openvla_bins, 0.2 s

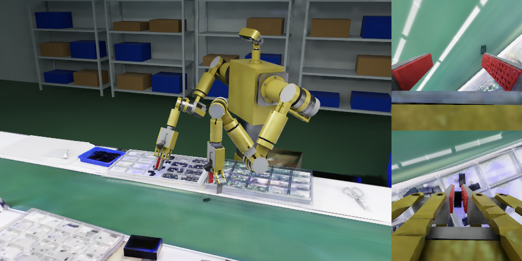R -194 187 1861, -30 95 -4, -80 -22 56, 13. L 82 246 1534, 0 94 35, -34 -33 88, 83. Camera 870, 0 -94 -34

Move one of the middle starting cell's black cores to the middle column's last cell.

125 131 114 123 110 122 32 128 128 128 128 128 128 255
